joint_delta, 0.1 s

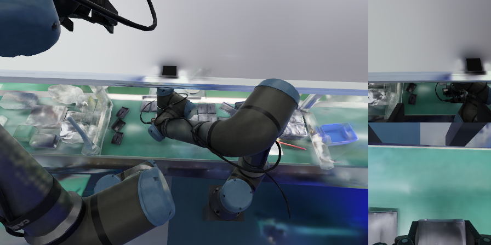R joints -37 -102 -120 -51 101 -128, 343 72 67, -21 8 -97, 0 100 9, 55. L joints -62 -67 -47 -130 78 26, 264 177 741, 50 1 -87, -1 -100 -2, 88. Camera -135 -45 1023, 49 1 -87, 4 -100 1

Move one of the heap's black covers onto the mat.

R500494497507500501490
